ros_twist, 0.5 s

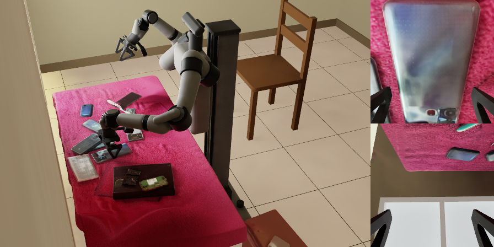R 299 -381 224, 71 0 -71, 0 100 1, 89. L 466 108 22, 2 1 -100, -16 99 0, 89. Base. Camera 678 1724 1330, -27 -76 -59, -94 33 0

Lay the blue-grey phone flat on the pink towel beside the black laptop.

right_twist: {linear: {x: 0.000, y: 0.000, z: 0.000}, angular: {x: 0.00, y: 0.00, z: 0.00}}
right_gripper: {position: 0.089}
left_twist: {linear: {x: -0.001, y: 0.000, z: -0.016}, angular: {x: 0.00, y: 0.00, z: 0.00}}
left_gripper: {position: 0.047}
cmd_vel: {linear: {x: 0.000, y: 0.000}, angular: {z: 0.000}}
